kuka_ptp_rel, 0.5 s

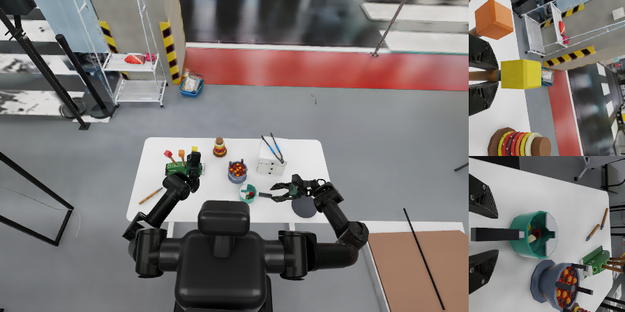R joints -21 -62 38 -82 -31 -8 63, 417 -248 87, 12 81 -57, 99 -14 0, 44. L joints -23 29 -30 -108 46 44 49, 612 196 158, 89 14 -43, 6 -98 -21, 14. Camera -169 -22 1339, 55 -1 -83, 1 -100 2

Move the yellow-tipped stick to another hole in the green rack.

R: GRIP(45.5)
L: PTP_REL {A1 0.82, A2 0.54, A3 -0.68, A4 1.34, A5 -1.32, A6 -2.13, A7 -1.67}
L: GRIP(10.2)
